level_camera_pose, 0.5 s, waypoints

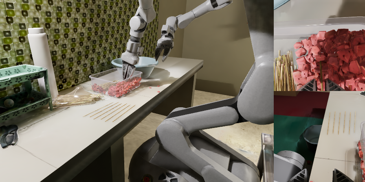R 136 214 1118, -31 57 -76, -93 0 37, 33. L -67 334 1111, -24 96 15, 81 28 -51, 11. Camera 390, 0 35 94, 100 0 0
R534554529469557424407500537033 L483584528476596515581528449011

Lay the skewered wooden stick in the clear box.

R534553529469557424407500537035 L488561525476596515581528449013
